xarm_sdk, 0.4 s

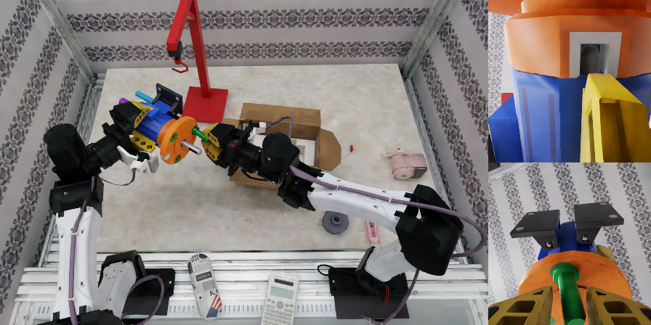R 258 99 313, 48 88 1, -29 17 -94, 22. L 284 230 331, 74 -65 -14, -12 7 -99, 86. Camera -169 3 956, 49 2 -87, 0 -100 -2
right.set_servo_cartesian([258.5, 98.6, 312.6, -89.1, 19.7, -28.2])
right.set_gripper_position(202)
left.set_servo_cartesian([283.8, 230.4, 331.4, -97.8, -1.1, -131.2])
left.set_gripper_position(785)

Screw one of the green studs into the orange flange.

right.set_servo_cartesian([256.5, 94.8, 313.3, -88.6, -32.1, -29.7])
right.set_gripper_position(191)
left.set_servo_cartesian([284.8, 232.6, 328.8, -98.0, -1.4, -130.2])
left.set_gripper_position(418)
